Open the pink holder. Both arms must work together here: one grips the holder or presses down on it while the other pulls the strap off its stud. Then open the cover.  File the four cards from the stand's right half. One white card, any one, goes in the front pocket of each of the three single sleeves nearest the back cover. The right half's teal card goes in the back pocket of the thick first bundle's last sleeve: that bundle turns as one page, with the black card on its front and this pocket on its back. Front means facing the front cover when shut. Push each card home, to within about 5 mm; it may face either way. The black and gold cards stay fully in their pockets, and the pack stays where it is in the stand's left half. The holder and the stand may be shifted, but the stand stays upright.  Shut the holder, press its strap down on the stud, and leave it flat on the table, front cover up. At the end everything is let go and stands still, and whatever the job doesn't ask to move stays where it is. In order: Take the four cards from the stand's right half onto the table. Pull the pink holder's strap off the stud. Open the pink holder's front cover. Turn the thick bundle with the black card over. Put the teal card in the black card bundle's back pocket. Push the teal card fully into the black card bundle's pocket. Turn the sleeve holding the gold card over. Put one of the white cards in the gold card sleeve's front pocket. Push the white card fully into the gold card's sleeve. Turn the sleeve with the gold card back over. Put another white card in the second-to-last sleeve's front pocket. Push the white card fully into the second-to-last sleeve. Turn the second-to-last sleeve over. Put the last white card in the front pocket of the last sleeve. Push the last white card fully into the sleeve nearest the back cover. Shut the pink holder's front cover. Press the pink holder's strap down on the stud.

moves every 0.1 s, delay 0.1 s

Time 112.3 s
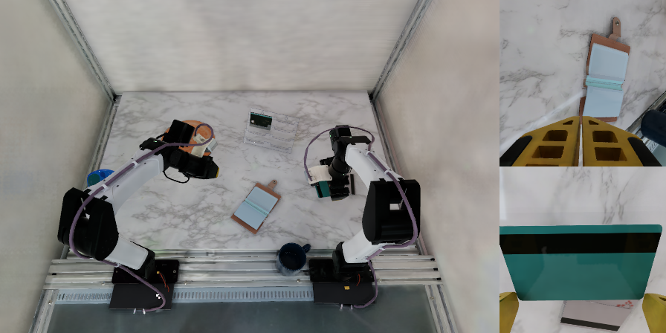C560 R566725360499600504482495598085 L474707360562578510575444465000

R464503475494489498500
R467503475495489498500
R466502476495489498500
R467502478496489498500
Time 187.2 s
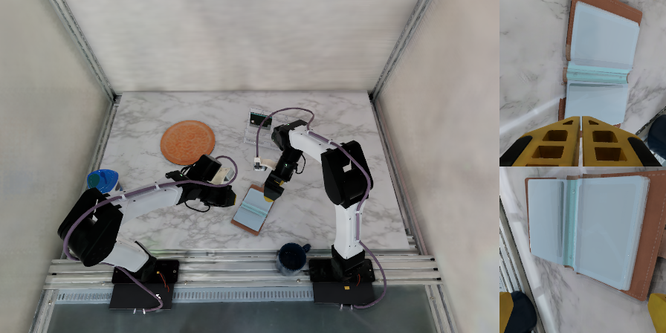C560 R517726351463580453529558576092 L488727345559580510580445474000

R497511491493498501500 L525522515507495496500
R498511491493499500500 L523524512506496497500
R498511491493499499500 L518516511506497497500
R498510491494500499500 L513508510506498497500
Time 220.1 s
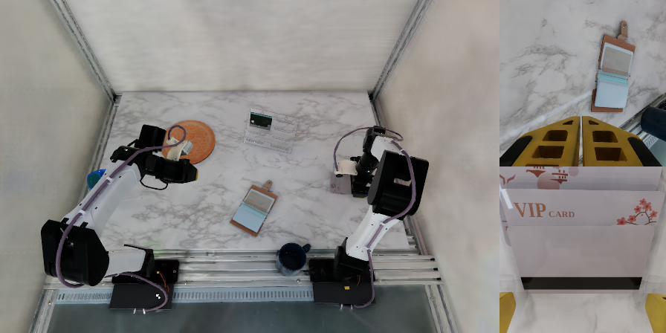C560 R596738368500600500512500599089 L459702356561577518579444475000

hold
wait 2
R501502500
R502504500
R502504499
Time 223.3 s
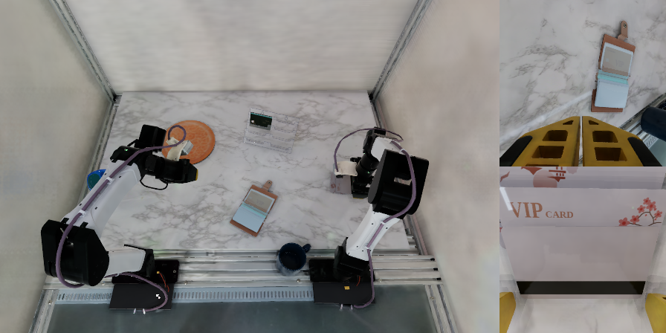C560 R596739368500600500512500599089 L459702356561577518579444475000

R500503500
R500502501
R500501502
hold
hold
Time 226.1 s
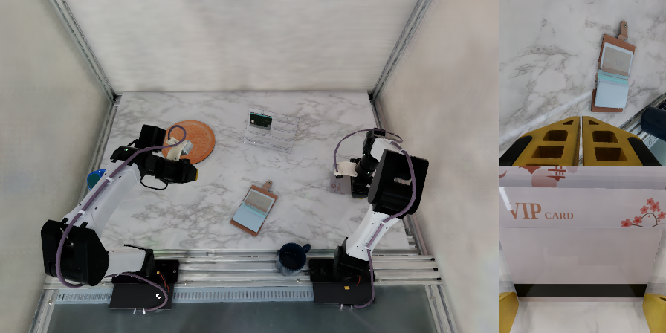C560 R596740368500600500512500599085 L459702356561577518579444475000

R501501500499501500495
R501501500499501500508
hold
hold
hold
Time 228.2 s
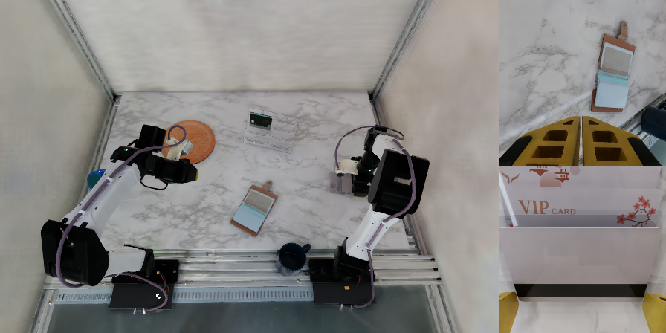C560 R596737368499600497513503599085 L459702356561577518579444475000

R501484501
R501486501
R501490501
R501496501
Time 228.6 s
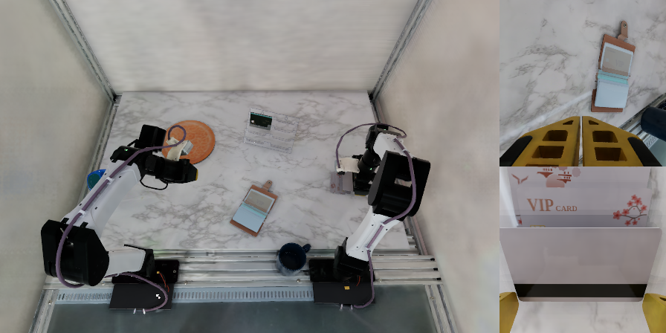C560 R596734368499600499513502599085 L459702356561577518579444475000

hold
hold
hold
R490489497499506499500 L512509489497491498500
R479476493499512499500 L524519479494482496500
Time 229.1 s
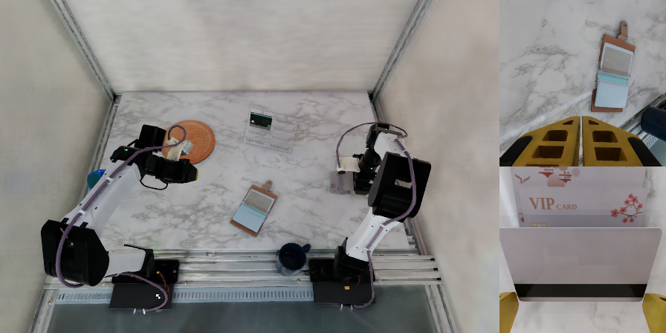C560 R596733368500600499514501599085 L459702355561577518579444476000

R460476487497522498500 L534526471493474495500
R447482483496531498500 L535523477494467494500
R440493477494537498500 L534520488495462493500
R439503471492542498500 L534520493496458491500
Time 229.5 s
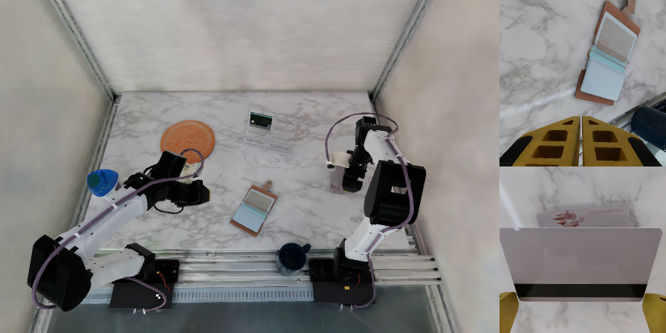C560 R584725367502600499531500595085 L470713340559579519581441494000

R441507466490545498500 L534520495496456491500
R442507467490547498500 L534518495496455490500
R442505469491547497500 L535516496497454489500
R442505469492548497500 L535519496496453489500
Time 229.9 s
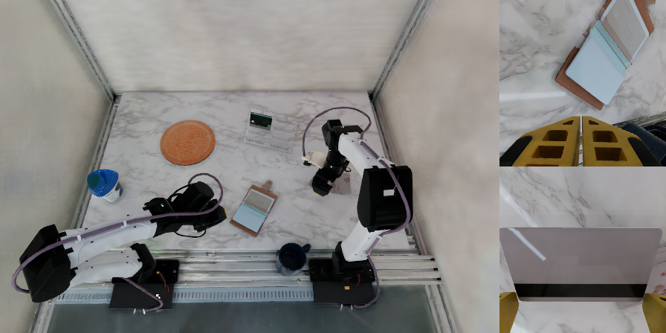C560 R564725360503600493562504578085 L481722329553580528577441522000

R440505468491548498500 L529524501498459490500
R439505469491548499500 L524524508500465490500
R439504470491548499500 L518522516503474491500
R438504473491548498500 L516522518504483492500
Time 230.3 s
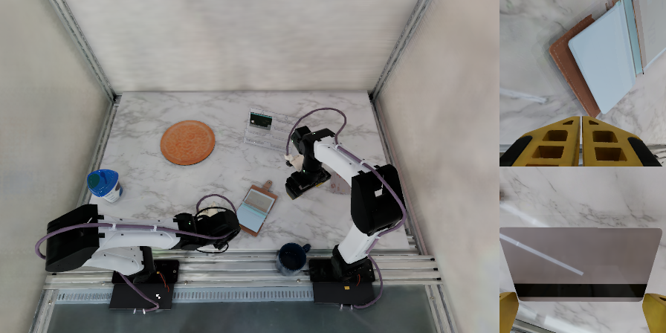C560 R545724352502599488588504548085 L490732324545581538565441548000

R436505476491548498500 L511517515505489494500
R436507477490548498500 L508512512505493495500
R436508476489547498500 L505508510505495496500
R436507477489547498500 L503509508505496497500
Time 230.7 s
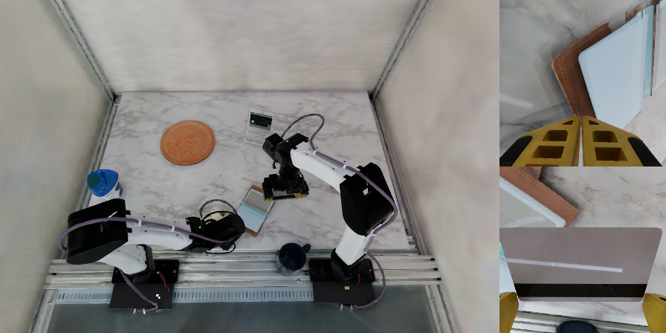C560 R525723345497599484600504509085 L493738326544579542558439554000

R435508478489547498500 L501508507505497498500
R434509478489546498500 L499505507505497499500
R450518484484536501500 L499502506505497500500
R464526491480526505500 L498502506504497500500
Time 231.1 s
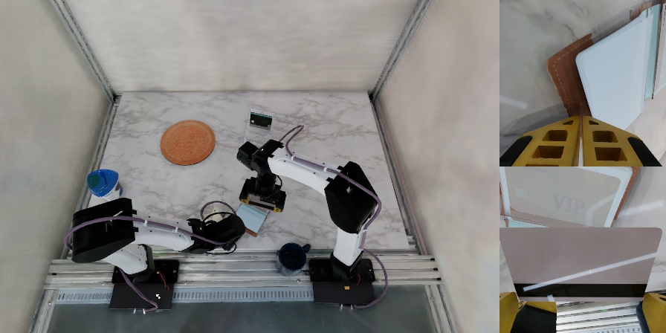C560 R507723338492597478595501469085 L494740326546578543556437554000

R480525497483516506500 L498503506504498501500
R487518501489509505500 L498503506504498501500
R490511501495505504500 L497503505503498501500
R491510500497502503500 L497502503
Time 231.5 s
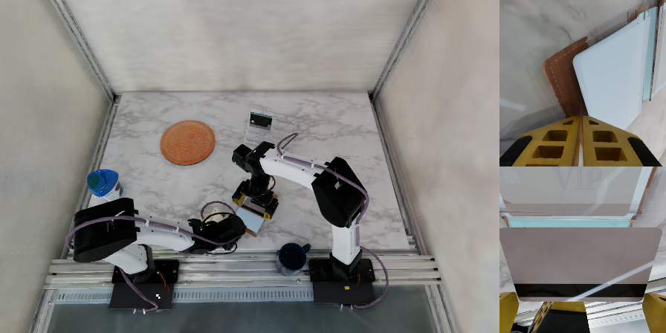C560 R502727336486593468589498454085 L494740327546577545555436554000

R492510500497502503500 L497502503
R493510500497501503500 L498502502
R495510500498501502500 L498502502
R498509500 L498502501
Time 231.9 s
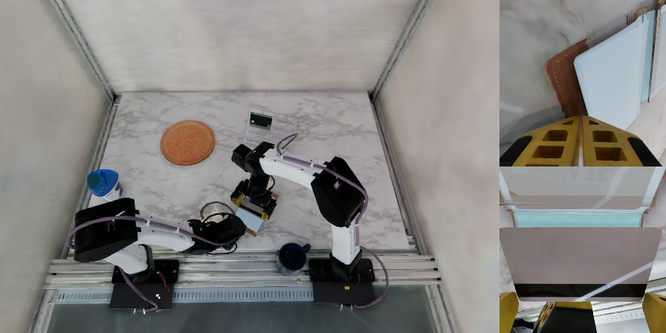C560 R500728336483593467588500453085 L494740328546576546554435553000

R501506500 L498502500
R503504498 L498502500
R504503498 L498502500
R503502498 L498502500
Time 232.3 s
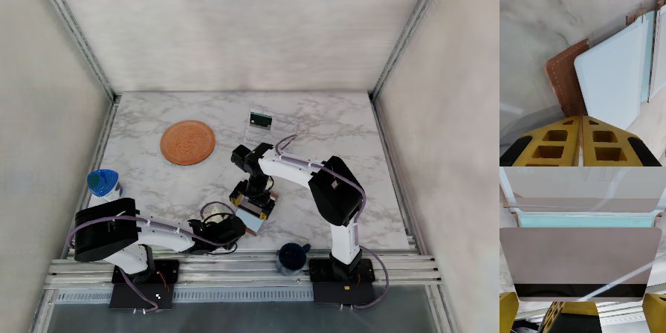C560 R499729336481592466588500453085 L494740328546576547554435553000

R502501499 L498502499
R502501499 L498502499
R502501499 L498502500
L498501500
L499501499
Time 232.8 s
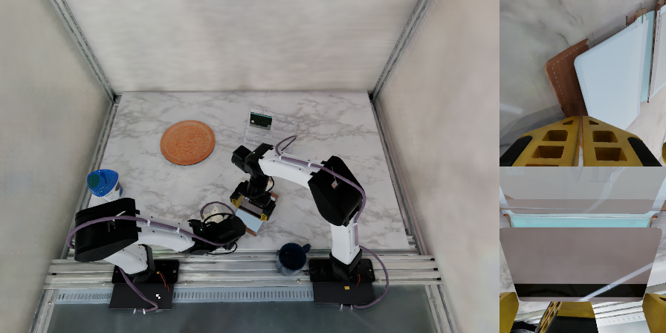C560 R499730336482592466588500453085 L494740328546576547554435553000

L499502499
L499501499
L498501500
R501504501 L499501499
R501507501 L499501500
R501508501 L499501499
R500508502
R499508503
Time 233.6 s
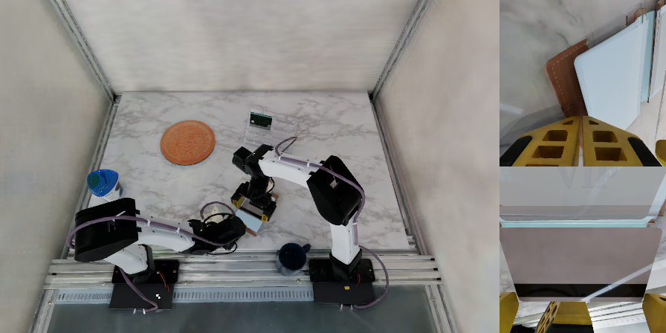C560 R500731335483592465588498452085 L494740328546576547554435553000

R499507504 L498501500
R499507503 L498501500
R499508503
R499506502
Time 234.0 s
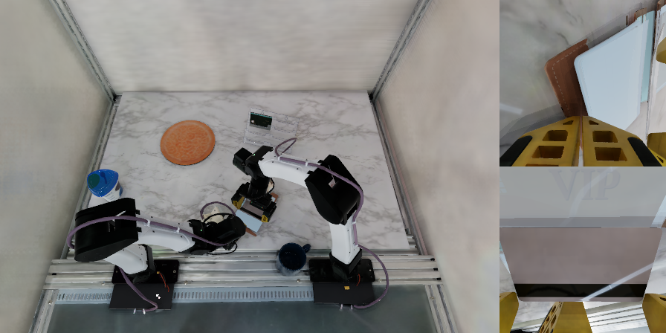C560 R500733336483592465588498452085 L494740328546576547554435553000

R499505502
R499503502
R499502502
R499502502
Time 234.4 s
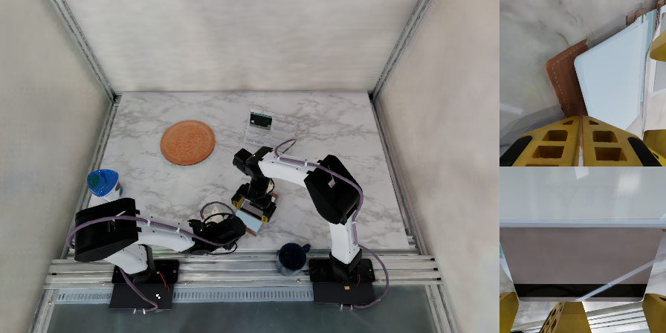C560 R500734336482592465588499452085 L494740328546576547554435553000

R499502502
R499502502
R499502501
R500501501
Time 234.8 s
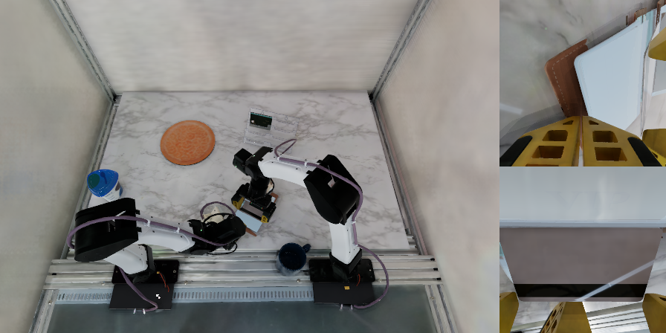C560 R500734336482592465588499452085 L494740328546576547554435553000

hold
hold
hold
hold
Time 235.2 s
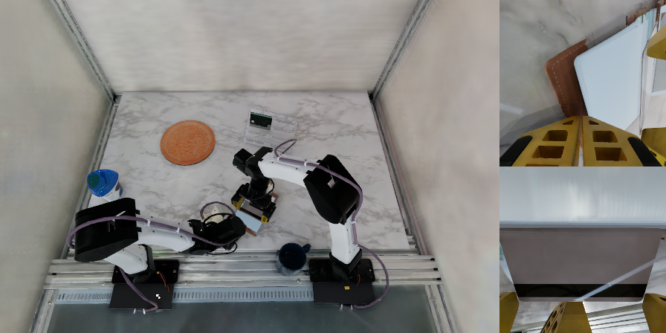C560 R500735336482592465588499452085 L494740328546576547554435553000

R500499502
R499498502
R499498502
R499498502
R499498502
R499498502
R499498502
R499498502
R499498502
R499498502
R499498502
R499498502
R499498502
R499498501
hold
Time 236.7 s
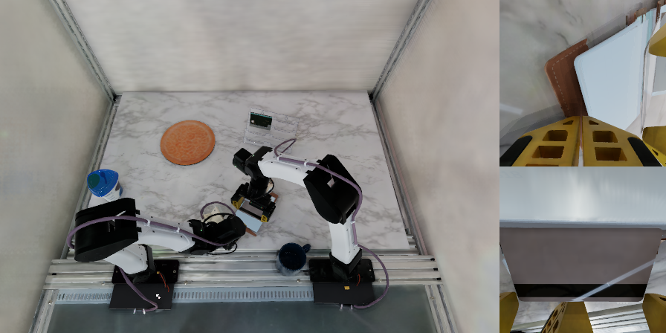C560 R500734336482592465588500453085 L494740328546576547555435553000

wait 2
R501501501502502498500
R502502502505502496500
R503502503505502496500
R504502505506502496500
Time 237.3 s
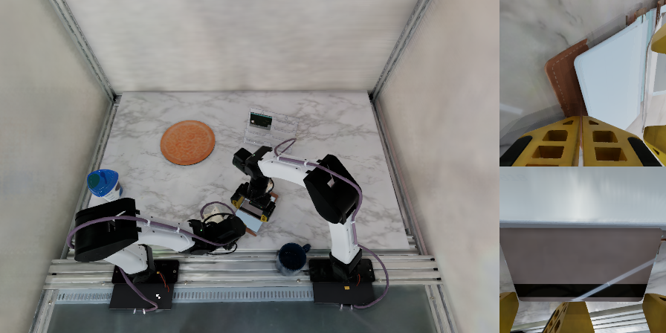C560 R500734337482592466588499452085 L494740328546576547555435553000

R505501505506501496500
R504501504505501497500
R504501504505501497500
R504501504505501497500
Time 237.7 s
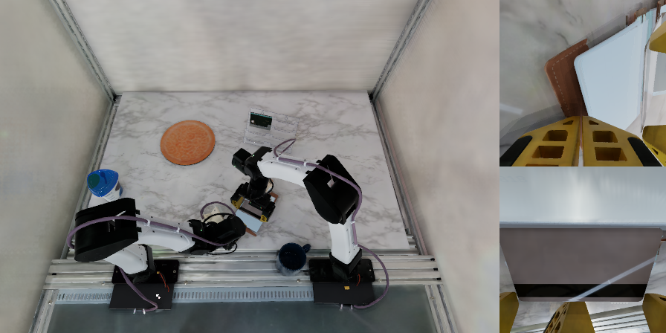C560 R500734337483593466588499452085 L494740328546576547555435553000

R504501504505501497500
R504501504505501497500
R504501504505501497500
R504500504504501498500
R504500504503501499500
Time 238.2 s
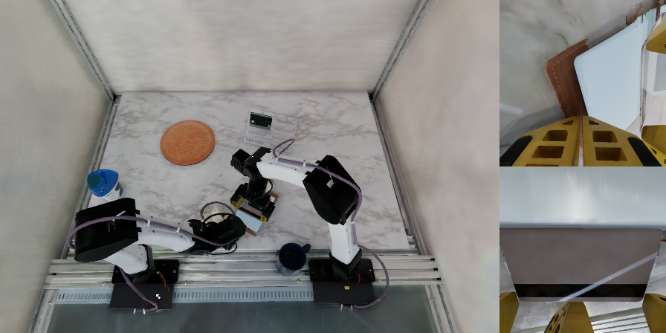C560 R500735337484593468588498452085 L494740328546576547555435553000

R504500504
R503500503
R502500503
R502500502
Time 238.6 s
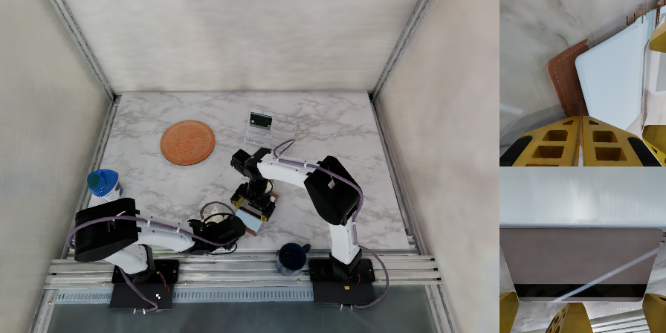C560 R500735337485594470587499452085 L494740328545576547555435553000

R502500502
R500498499499500501500
R499496496497500502500
R500492498496500502500
R501488501495500503500
R503486503494500503500
R504484506494500503500
R504486506495500502500
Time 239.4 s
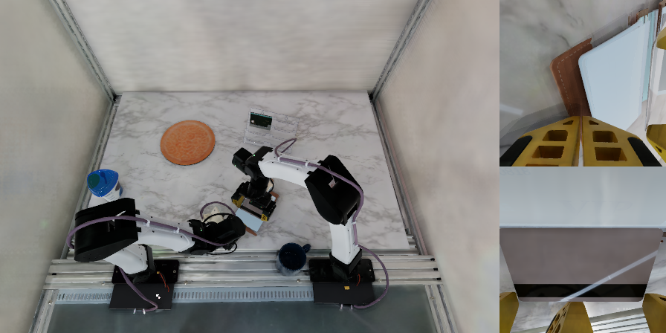C560 R501734339483594469587499450085 L493740328545576547555435553000

R502489502495498502500
R500491498494497503500 L502500499
R497492495492497504500 L504499500
R495492490491497504500 L504499500
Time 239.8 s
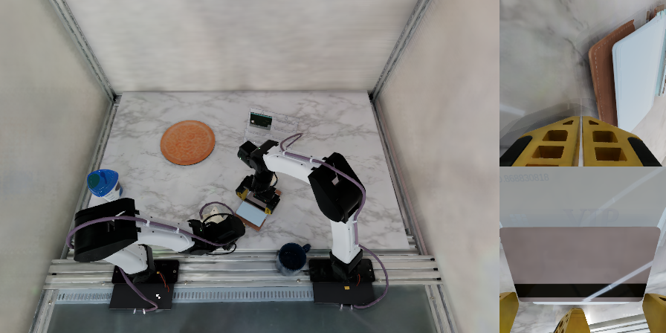C560 R504733344484595473586500448085 L493740328544576547555436553000

R492493488491496504500 L504499501
R491493485491496504500 L504499500
R490493485491496504500 L504499500
R490493484491497504500 L504499500
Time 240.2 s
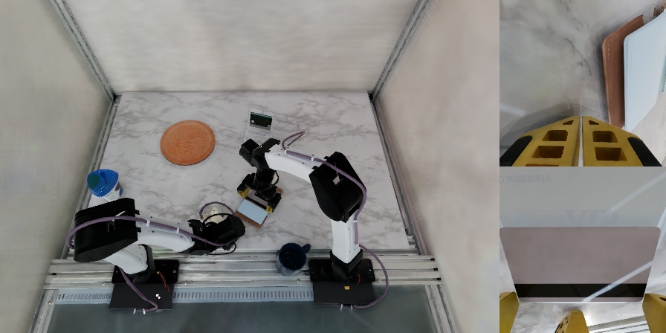C560 R505733345484595473586500449085 L493740328544576547555436553000

R490493484491497504500 L504499501
R491495485491497503500 L504499501
R492497486491498503500 L504499500
R493499487492499503500 L504499500
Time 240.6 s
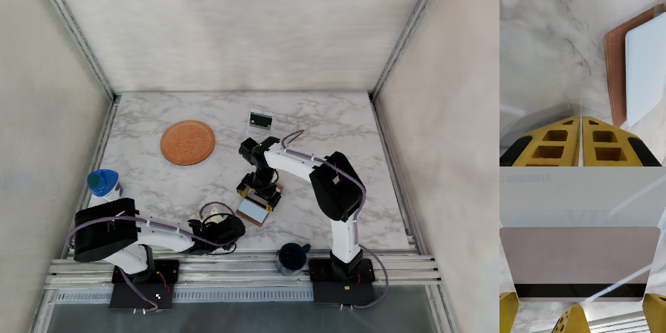C560 R504731345484594471587500450085 L493740328544576547555436553000

R495499489494500503500 L504499500
R496498492496500502500 L504499501
R497499496 L504499500
R499500498 L504499500
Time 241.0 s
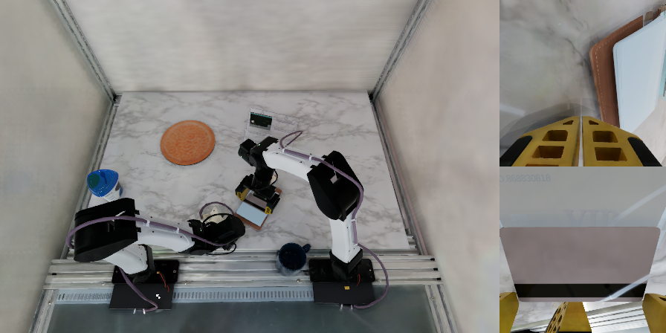C560 R503731342482592466587499450085 L493740328544576547555436553000

L504499500
L503499501
L503499501
L503499500
L503499500
L503492500
L503485500
L508481505
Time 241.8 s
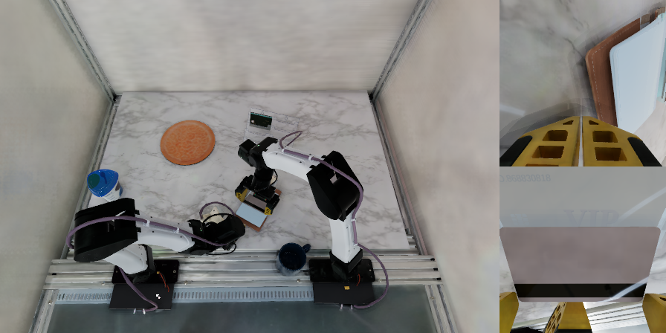C560 R503731342482592465587498451085 L493740328544577547556436553000

L512478511
L518478517501501497500
L522478520502501495500
L524480520502501494500
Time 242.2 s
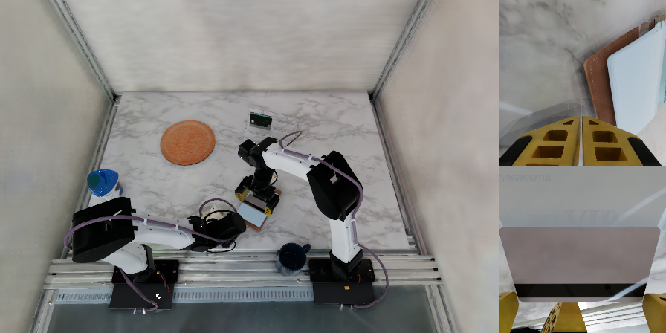C560 R503731342482592465587498451085 L492739329541579545558439554000

L522483516502501494500
L520486514502501494500
L519488512503500493500
L519488512503500493500
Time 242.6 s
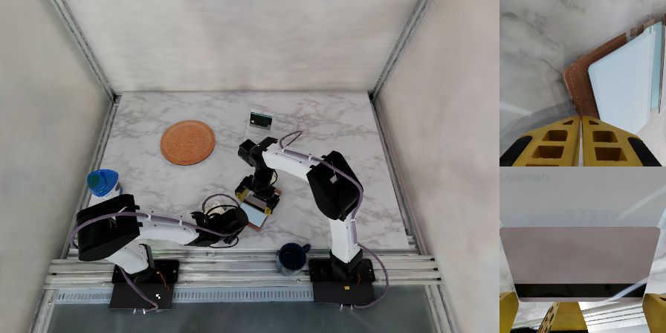C560 R503731342482592465587498451085 L493739331540580544560441554000

L520489512503500492500
L520491512503500492500
L520492512503499492500
L519492511503499492500
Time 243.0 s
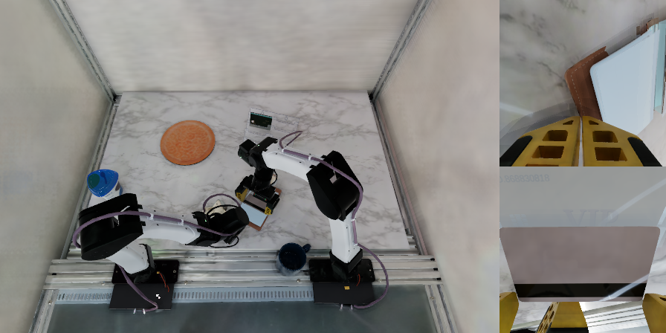C560 R503731342482592465587499451085 L494740332540580544560441554000

L518491510503499492500
L517491509503500493500
L516491509502500493500
L516491509502500493500
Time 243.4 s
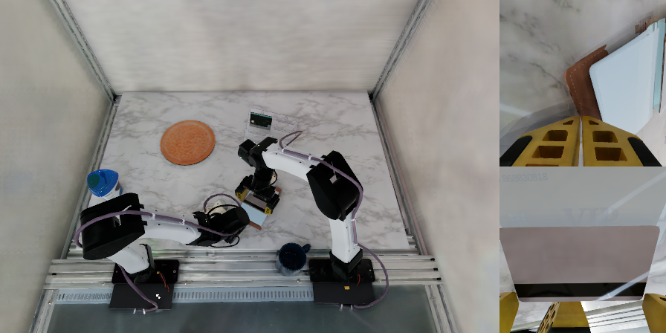C560 R503731342482592466587498451085 L494740332541580545559440553000

L516491508502500493500
L516491508502500493500
L516491508502500493500
R500501500 L516491508502500493500
R501503500500499501500 L515492508502500493500
R502505502 L515491508502499493500
R503506503 L515491508502499493500
R503507503 L515491508502500493500
R503508504 L515491508502500493500
R503508504 L515491508502499493500
R503508504 L515491508502499493500
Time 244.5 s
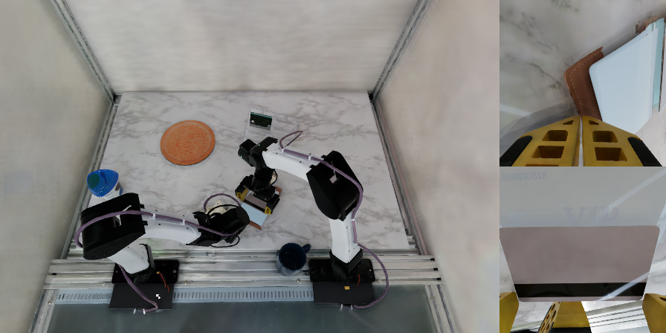C560 R503732342482592465587498450085 L494740332541580545559440553000

R503507503 L515491508502499493500
R502507503 L515491508502499493500
R502507503 L515491508502499493500
R502507503 L515491508502499493500
R502507503 L515491508502499493500
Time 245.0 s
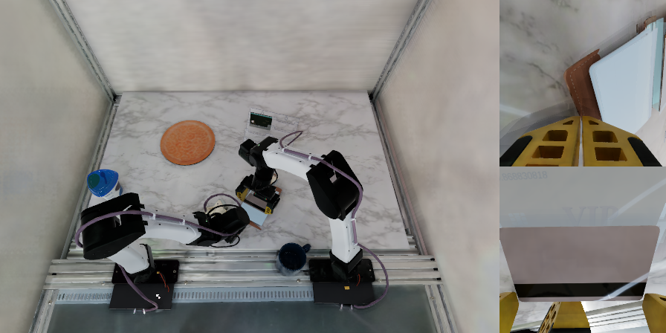C560 R503732342482592465587498451085 L494740332541580545559440553000

R502507502 L515491508502499493500
R502506502 L515491508502499493500
R502505502 L515491508502499493500
R501504501 L515491508502499493500
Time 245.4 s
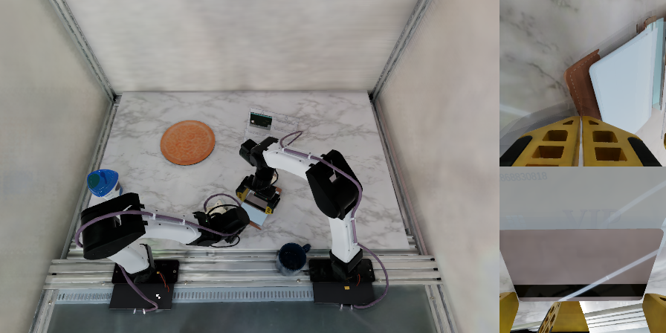C560 R504733343481592465588499452085 L494740332541580545559440553000

R501503501 L515491508502499493500
L515491508502499493500
L515491508502499493500
L515491508502499493500
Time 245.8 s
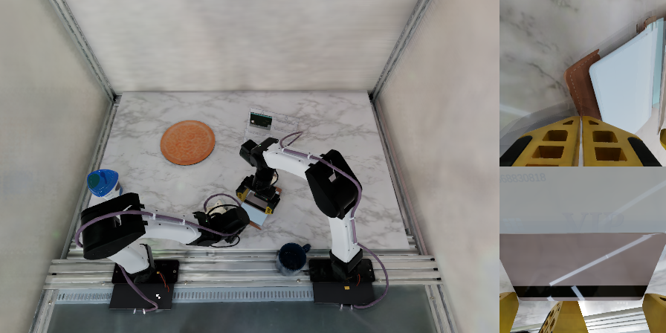C560 R504733343481592465588499452085 L494740332541580545559440553000

L515491508502499494500
L514485508502499493500
L514479508502499493500
L514474508502499493500
L513468508502499494500
L513468508502499493500
R500498499 L515469509503499492500
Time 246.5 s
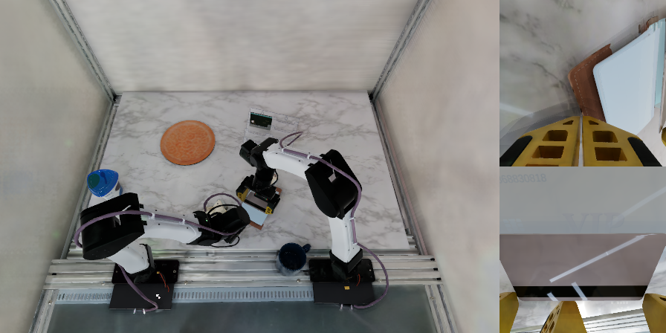C560 R504734343482592465588499452085 L494740332539581544561441554000

R500498499 L516472509503499491500
R500498499 L517474509503499491500
R500498499 L518473510504499490500
R500498499 L519472511504499490500
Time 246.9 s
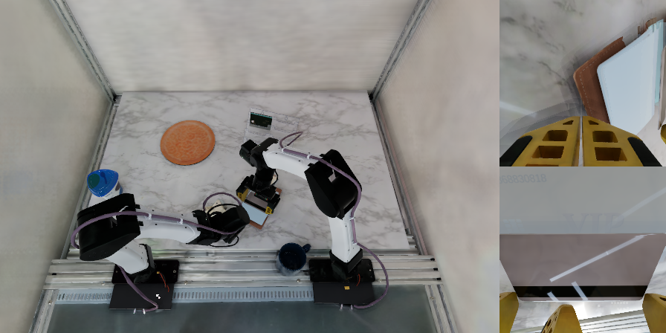C560 R504734343482592466588499452085 L493739332538582543561442554000

R500498499 L517475510504499490500
R500498499 L512482507503499493500
R500498499 L507491503502500496500
R500498499 L505496502
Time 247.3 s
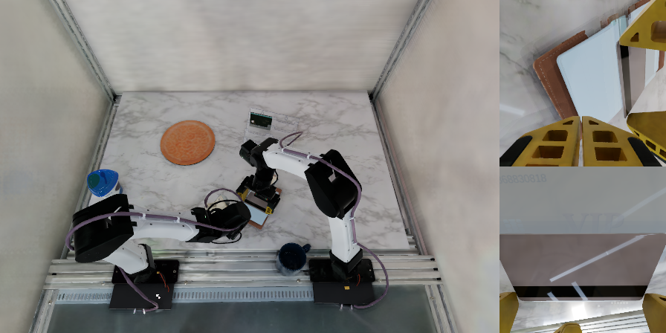C560 R504734343482592466588499452085 L497733334543578546557437553000

R500498499 L504497502
R500498499 L504497502
R500498499 L502498501
R500498499
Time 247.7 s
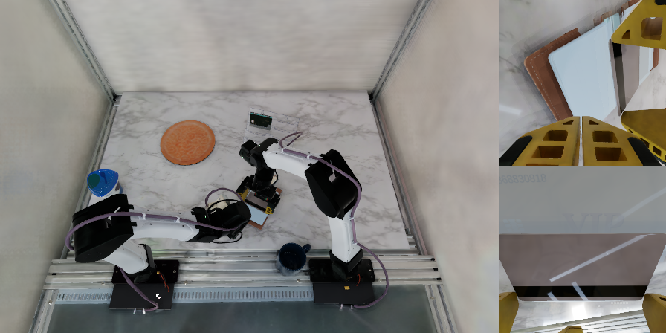C560 R504734343482592466588499452085 L498732334545577546556436553000

R500498499
R500498499
R500498499
hold
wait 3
